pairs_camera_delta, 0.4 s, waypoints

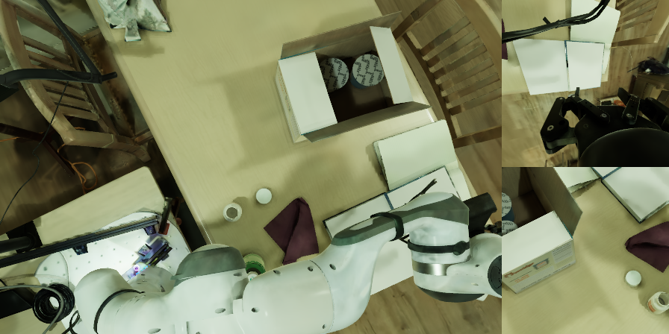R 485 157 1012, 24 -3 97, 88 -42 -23, 88. Camera 1270, 0 -5 -100

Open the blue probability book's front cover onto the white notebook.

done
